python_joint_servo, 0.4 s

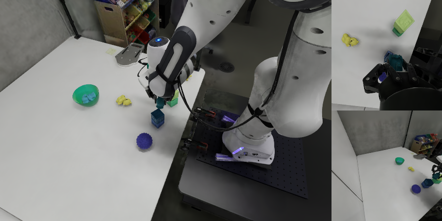R joints 18 10 -25 -153 12 162 -115, 406 -68 170, 0 -1 -100, -99 -12 0, 47. Camera 216 395 838, 18 -52 -83, -94 -34 1
arm.servo_j([0.319, 0.174, -0.437, -2.676, 0.210, 2.821, -1.999])
arm.gripper.move(0.047)

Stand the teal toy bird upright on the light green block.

arm.servo_j([0.184, 0.171, -0.473, -2.651, 0.223, 2.790, -2.200])
arm.gripper.move(0.042)
